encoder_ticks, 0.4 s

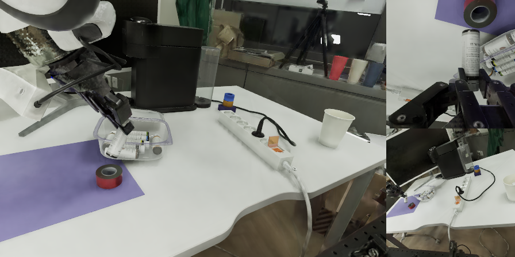R joints 39 20 -8 -128 -39 130 133, 472 165 133, 14 -54 -83, 95 32 -4, 22. Camera 54 282 335, 76 -50 -42, -50 -86 12
2495,2280,1960,596,1603,3529,3558,22

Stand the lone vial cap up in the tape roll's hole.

2535,2346,1949,655,1564,3483,3639,0
